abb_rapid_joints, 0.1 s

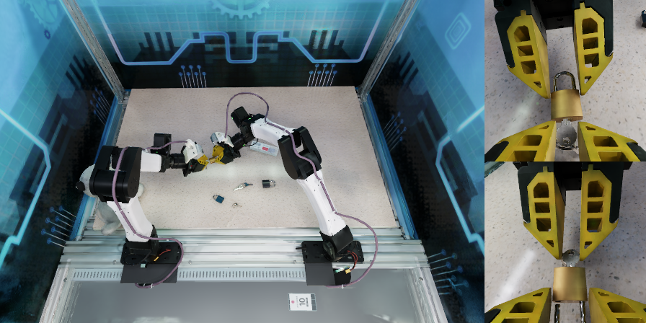R joints 33 144 113 -42 -58 -67, 355 98 46, -35 79 -50, 93 37 -7, 23. L joints -4 104 42 9 54 50, 339 142 47, 27 -84 -48, -96 -29 -3, 14. Camera -190 -7 946, 51 0 -86, -1 -100 -1
T_ROB_R: MoveAbsJ [33.4,143.9,112.5,-42.4,-58.1,-66.9], vmax, fine, tool0;
T_ROB_R: g_MoveTo 23.5;
T_ROB_L: MoveAbsJ [-4.2,104.3,41.6,9.1,54.4,49.6], vmax, fine, tool0;
T_ROB_L: g_MoveTo 14.1;

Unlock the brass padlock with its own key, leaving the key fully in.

T_ROB_R: MoveAbsJ [31.6,144.2,110.1,-42.1,-56.7,-71.2], vmax, fine, tool0;
T_ROB_R: g_MoveTo 0.0;
T_ROB_L: MoveAbsJ [-6.6,109.4,43.2,14.7,54.8,45.9], vmax, fine, tool0;
T_ROB_L: g_MoveTo 0.0;
